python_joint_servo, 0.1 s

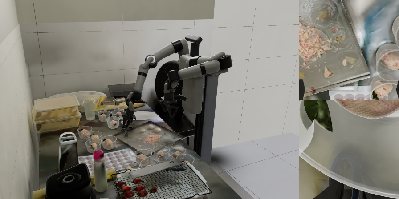R joints -72 -3 -118 -52 -118 -30 6, 487 -56 21, 35 -3 -94, -93 14 -35, 17. L joints -22 105 -15 -133 -30 -62 -53, 310 289 233, 1 0 -100, 0 100 0, 89. Camera 941 1622 858, -34 -88 -34, -93 36 0
right.servo_j([-1.256, -0.056, -2.052, -0.914, -2.059, -0.519, 0.104])
right.gripper.move(0.017)
left.servo_j([-0.386, 1.830, -0.256, -2.328, -0.524, -1.087, -0.917])
left.gripper.move(0.089)

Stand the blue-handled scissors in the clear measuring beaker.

right.servo_j([-1.237, -0.065, -2.047, -0.888, -2.055, -0.508, 0.108])
right.gripper.move(0.018)
